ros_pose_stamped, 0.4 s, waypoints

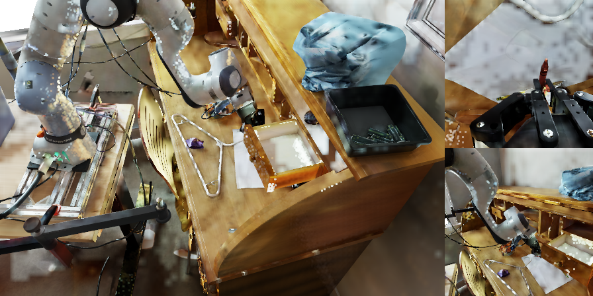R 652 79 65, 45 -28 -85, 53 85 0, 7. Camera 552 -757 1001, -3 64 -77, 100 4 0
pose: {position: {x: 0.6518, y: 0.0786, z: 0.0646}, orientation: {x: 0.263, y: 0.925, z: -0.077, w: 0.263}}
gripper: {position: 0.0071}

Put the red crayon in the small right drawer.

pose: {position: {x: 0.6320, y: 0.0570, z: 0.2246}, orientation: {x: 0.145, y: 0.956, z: -0.027, w: 0.253}}
gripper: {position: 0.0000}
